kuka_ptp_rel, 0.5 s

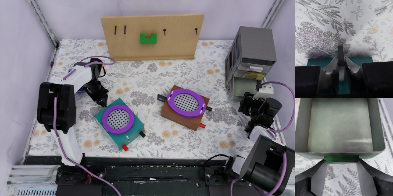R joints -30 70 18 26 -19 -9, 311 -421 93, 90 -14 -40, -15 -99 0, 50. L joints -8 109 75 -53 -2 -49, 328 246 46, 5 4 -100, 67 -74 1, 10. Camera -173 12 972, 50 2 -87, 1 -100 -2

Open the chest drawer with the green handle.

R: PTP_REL {A1 -2.05, A2 -5.73, A3 -1.48, A4 -3.59, A5 -1.17, A6 -0.87}
R: GRIP(70.4)
L: GRIP(0.0)
